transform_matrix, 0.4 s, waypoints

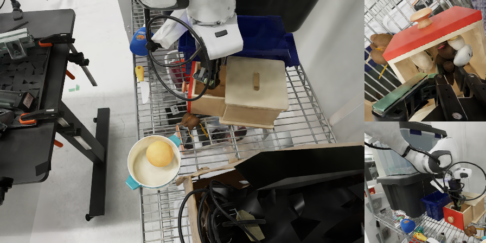R 763 -61 92, 14 -1 -99, 55 83 6, 20. Camera 658 -428 584, 3 45 -89, 100 -6 0
matrix: -0.822 0.552 0.137 0.763 0.556 0.831 -0.015 -0.061 -0.122 0.064 -0.990 0.092; gripper: 0.020

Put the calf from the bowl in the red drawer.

matrix: -0.811 0.571 0.132 0.767 0.573 0.819 -0.022 -0.061 -0.120 0.057 -0.991 0.076; gripper: 0.000
